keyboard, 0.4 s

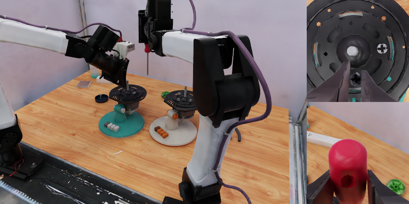R -17 217 816, -18 2 98, 98 1 18, 28. L -111 408 801, 51 64 58, 76 -1 -65, 10. Camera 585, 0 52 85, 100 -1 0

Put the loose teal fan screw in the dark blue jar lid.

R> x28 L> r32 k2 j2 x6
